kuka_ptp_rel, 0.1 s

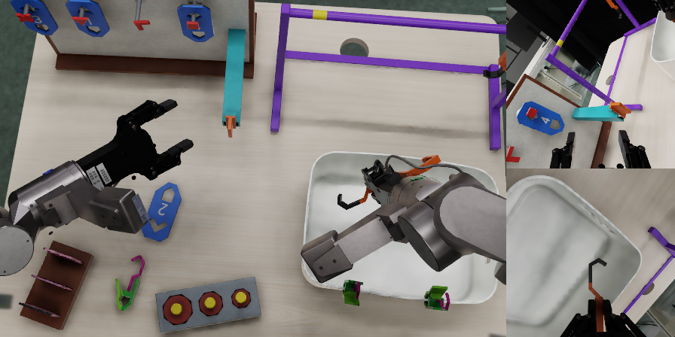R joints 46 55 -81 -120 -38 30 62, 356 -146 132, 36 11 -93, 74 57 35, 10. L joints 0 61 44 -103 5 -16 3, 407 134 190, 65 -72 -25, -64 -34 -69, 54. Camera 124 9 975, 28 2 -96, 7 -100 0

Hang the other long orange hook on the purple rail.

R: PTP_REL {A1 1.07, A2 -0.99, A3 -0.95, A4 -0.03, A5 -2.21, A6 -0.50, A7 0.98}
R: GRIP(0.0)
L: PTP_REL {A1 -1.56, A2 0.39, A3 0.46, A4 1.29, A5 1.68, A6 -2.37, A7 -2.49}
L: GRIP(54.7)
